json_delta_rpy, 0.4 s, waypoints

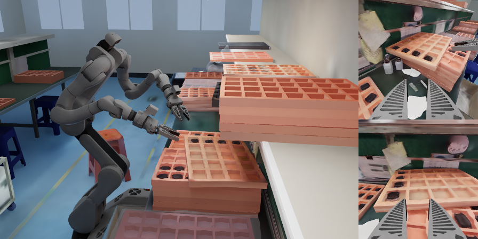R 419 -301 276, 90 5 -44, 6 -100 1, 56. L 435 -7 269, 50 -69 -53, -78 -62 7, 49. Camera 584 -1831 931, -9 93 -34, 100 10 0

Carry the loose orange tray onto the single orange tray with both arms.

{"right": {"position": {"x": 77.7, "y": -19.4, "z": -7.6}, "rotation": {"roll": 0.1, "pitch": 1.9, "yaw": 1.8}, "grip": 0.37}, "left": {"position": {"x": 26.1, "y": -152.6, "z": -4.7}, "rotation": {"roll": 9.6, "pitch": 5.7, "yaw": -25.6}, "grip": 0.32}}
